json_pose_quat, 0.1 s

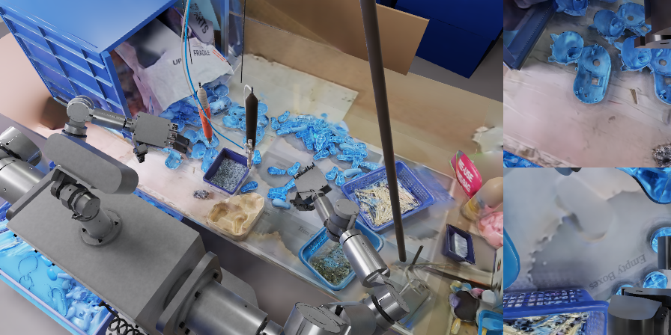R 570 -216 102, 15 -27 -95, -94 -34 -5, 59, tips -58 -58 142, -80 -135 144, -47 -137 137, -6 -90 64. L 378 293 234, -9 36 -93, 82 -50 -27, 122, tips -61 49 146, -90 185 128, -70 213 122, -11 105 32. Camera -97 -384 1211, 49 31 -82, 52 -85 -1
{"right": {"position": [0.570, -0.216, 0.102], "rotation": [0.068, 0.807, -0.570, 0.141], "gripper": 0.059, "thumb": [-0.058, -0.058, 0.142], "index": [-0.080, -0.135, 0.144], "middle": [-0.047, -0.137, 0.137], "ring": [-0.006, -0.090, 0.064]}, "left": {"position": [0.378, 0.293, 0.234], "rotation": [0.183, -0.866, -0.463, -0.046], "gripper": 0.122, "thumb": [-0.061, 0.049, 0.146], "index": [-0.090, 0.185, 0.128], "middle": [-0.070, 0.213, 0.122], "ring": [-0.011, 0.105, 0.032]}}

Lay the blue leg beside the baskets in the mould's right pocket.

{"right": {"position": [0.566, -0.210, 0.100], "rotation": [0.064, 0.807, -0.569, 0.146], "gripper": 0.058, "thumb": [-0.058, -0.059, 0.141], "index": [-0.081, -0.136, 0.145], "middle": [-0.048, -0.138, 0.137]}, "left": {"gripper": 0.124, "thumb": [-0.061, 0.050, 0.146]}}
